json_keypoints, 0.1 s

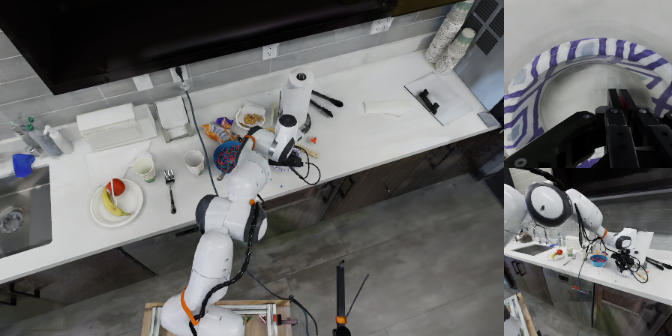R 686 -294 23, 3 -1 -100, 11 99 -1, 6. Camera -52 -147 1360, 47 -1 -88, -1 -100 0
{"arm": {"points": [682.1, -292.3, 142.6, 684.4, -307.0, 22.8, 687.1, -281.2, 22.5]}}

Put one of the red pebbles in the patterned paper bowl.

{"arm": {"points": [686.7, -291.6, 146.7, 689.2, -303.2, 26.9, 691.3, -282.9, 26.7]}}
